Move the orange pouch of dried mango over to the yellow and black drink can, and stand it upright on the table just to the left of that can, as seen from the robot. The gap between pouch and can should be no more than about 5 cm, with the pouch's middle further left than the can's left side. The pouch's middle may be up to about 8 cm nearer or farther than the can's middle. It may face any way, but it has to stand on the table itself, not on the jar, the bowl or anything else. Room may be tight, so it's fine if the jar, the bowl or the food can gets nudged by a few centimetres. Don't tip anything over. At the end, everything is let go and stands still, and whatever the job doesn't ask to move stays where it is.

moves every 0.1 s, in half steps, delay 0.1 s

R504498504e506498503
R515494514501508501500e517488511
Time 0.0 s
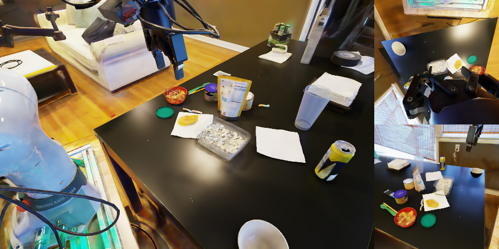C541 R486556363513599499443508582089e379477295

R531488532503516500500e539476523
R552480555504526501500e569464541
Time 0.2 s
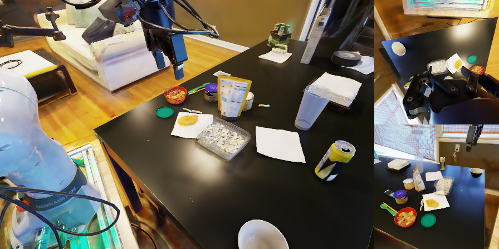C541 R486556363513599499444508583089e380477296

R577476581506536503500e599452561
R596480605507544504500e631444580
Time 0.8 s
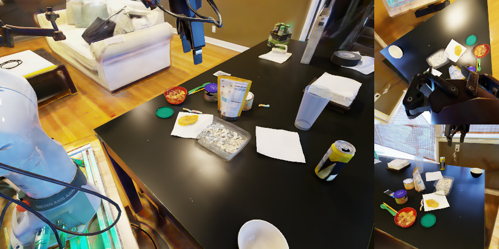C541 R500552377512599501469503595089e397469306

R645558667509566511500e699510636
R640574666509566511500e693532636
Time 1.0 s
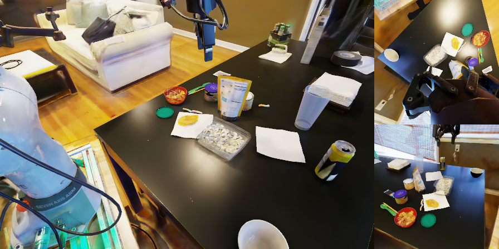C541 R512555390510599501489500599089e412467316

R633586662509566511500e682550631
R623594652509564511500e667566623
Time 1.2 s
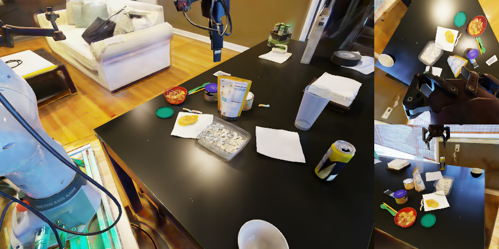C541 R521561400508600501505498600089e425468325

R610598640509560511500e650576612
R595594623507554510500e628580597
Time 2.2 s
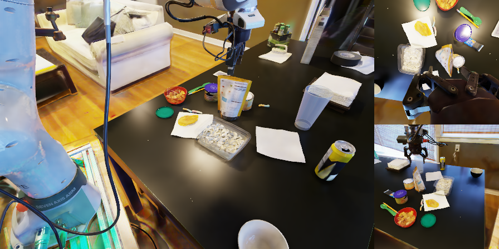C541 R541584425502600503545496589089e453484346

R502494516
R502496513
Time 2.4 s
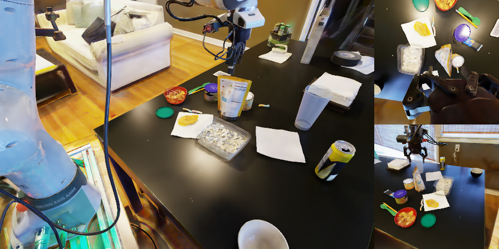C541 R541584425502600503546496589089e453485346

R502498507
hold
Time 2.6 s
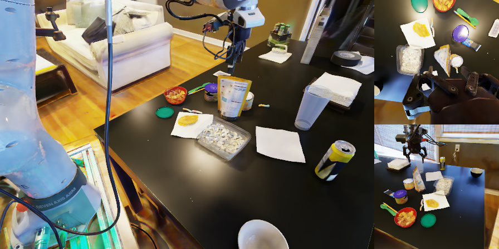C541 R542583426502600504547495588089e453485346

hold
hold
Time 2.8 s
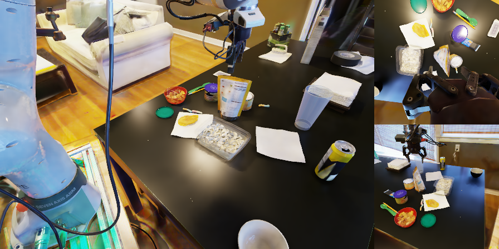C541 R542583427502600505547495588089e454485347

hold
R498500496
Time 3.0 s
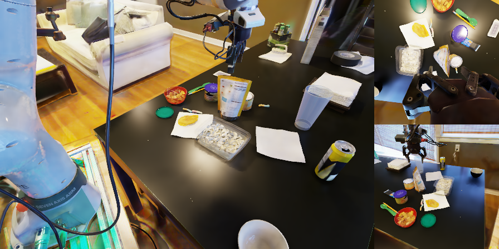C541 R542583427502600505547495588089e454485347

R498500496
R498500496
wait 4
R505526510
R510552521
R513580524500502500500
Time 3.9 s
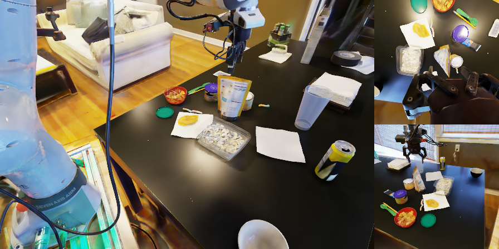C541 R541584427501600504547496588089e454486347

R519598526
R520586522
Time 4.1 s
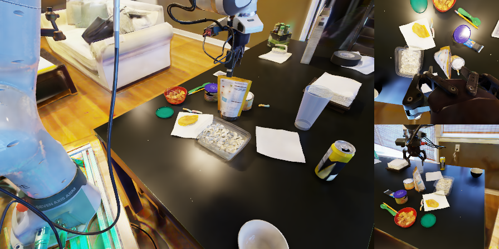C541 R541590428500600503547497588089e456488349

R522572518503502494469
R520556514503502494469
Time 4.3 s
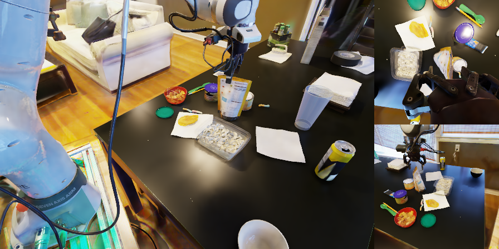C541 R542597429499600503547498588087e458490351

R517534511503502494460
R514518511503500494460
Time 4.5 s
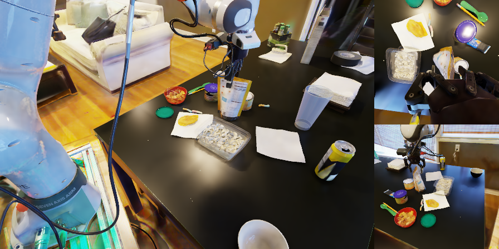C541 R542600429499600503548498588076e459492352

R513506510503500494460
R513500510503500494460
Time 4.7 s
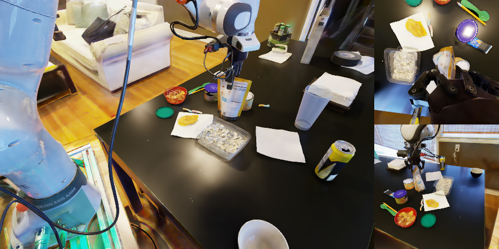C541 R542603429499600503548498588051e460493352

R513500507503500494460
R511502505503500494465
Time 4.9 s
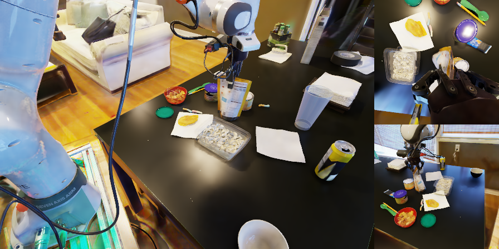C541 R543602430500600503548497588031e460493352

R510504504503500494475
R506504503501500496479
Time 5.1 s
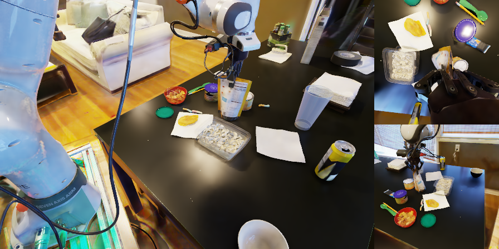C541 R543602430500600504548496588022e460493352

R503504500500500497479
R500504497499500499479
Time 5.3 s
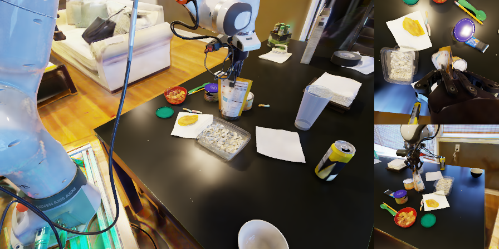C541 R544602431501600505548495588022e460493352

R500504497
R500504497
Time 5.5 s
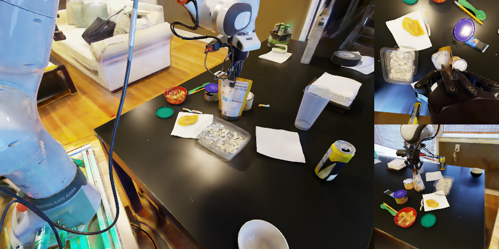C541 R544602431501600505548495588022e460493352

R498504496
R498504496
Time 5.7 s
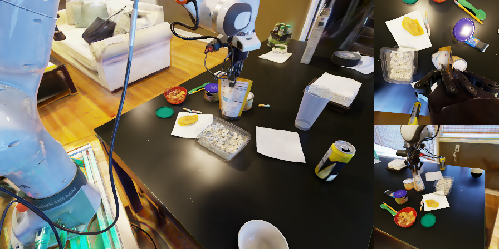C541 R544602431502600505548495587022e460493353

R498484496
R500466494
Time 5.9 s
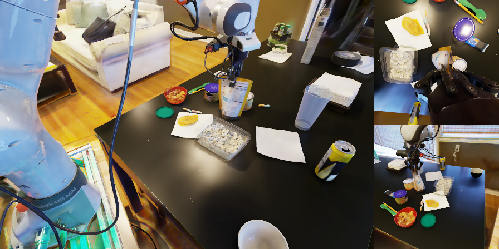C541 R544602431502600505548495588022e460493353

R508432483500504500490
R518398470500508500490
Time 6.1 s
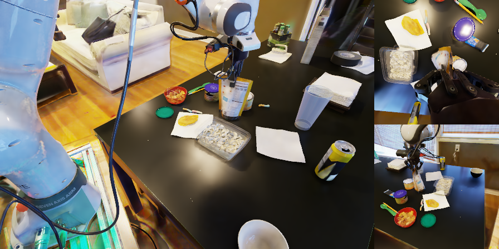C541 R544602431502600505548495588022e460493352

R531396447499510501490
R539406427499512504490
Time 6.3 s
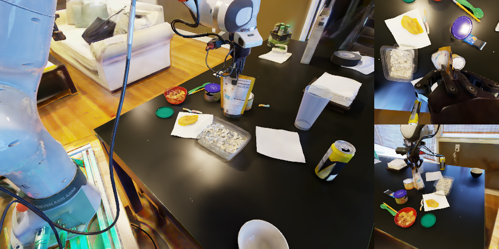C541 R547597430504600505549494587022e459492351

R544426415499514504490
R528450436500510506490
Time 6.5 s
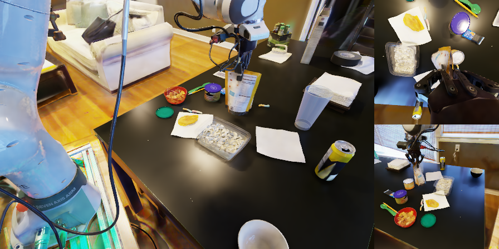C541 R551591425505600504552494585021e458490349

R527466437499508507490
R527474437500508508490
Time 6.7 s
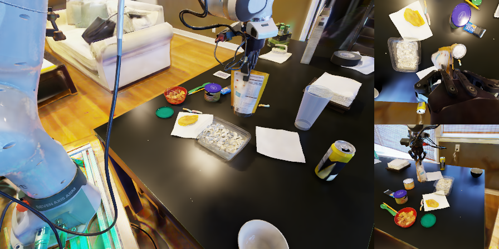C541 R555589419506600504556493583021e459489347

R535474428502508507490
R527474443502506507490
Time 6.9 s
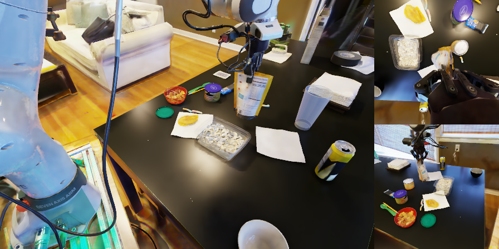C541 R557589415506600503558494581021e460489346

R530474440503506508490
R530474440503508508490
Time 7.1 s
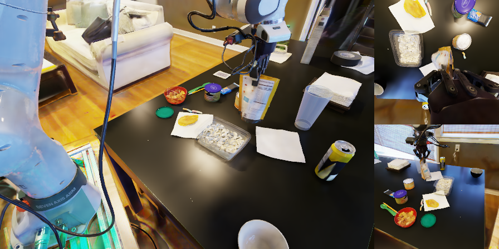C541 R561589409506600502560494580021e460489345

R535474431503508508490
R525474447506506508490
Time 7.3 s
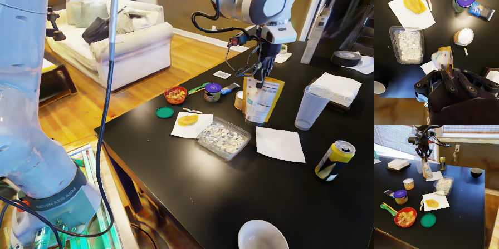C541 R564589404507600502562495578021e461489344

R525476444506506508490
R527478443506506508490
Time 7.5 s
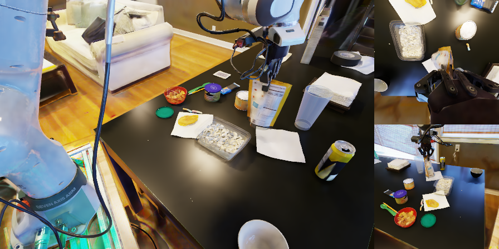C541 R567589400507600501564495577021e462489342

R532478434506508508490
R523478450507506510490
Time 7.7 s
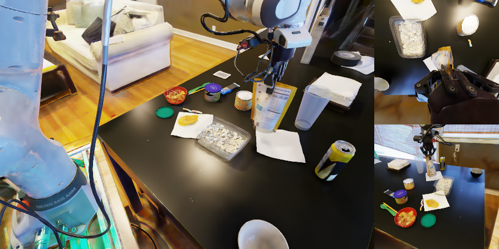C541 R570589394507600501566495575021e463489341

R524480446507506510490
R527480443507506510490
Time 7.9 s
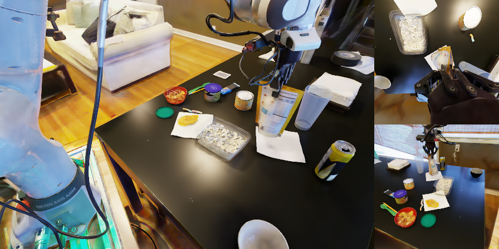C541 R573588388507600500568495573021e463489339

R532482434506508508490
R524482451507506507490
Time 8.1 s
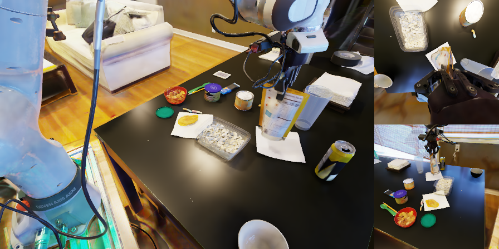C541 R574588385507600500570495572021e464489338

R524484448509506508490
R525484444509506508490
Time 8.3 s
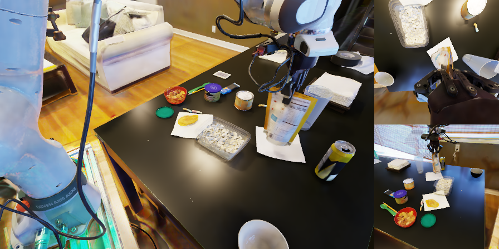C541 R578588378507600500572495569021e465489337

R532482434509508508490
R526482450509506508490
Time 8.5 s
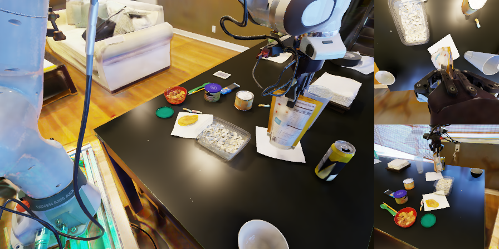C541 R580588373507600500574495567021e466489335

R525482447509506508490
R527484446507506507490
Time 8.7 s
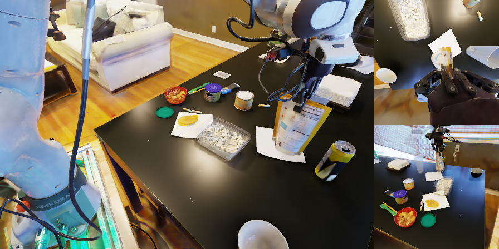C541 R582588367507600500576495565021e467490334

R531484436507508507490
R524484451507504507490
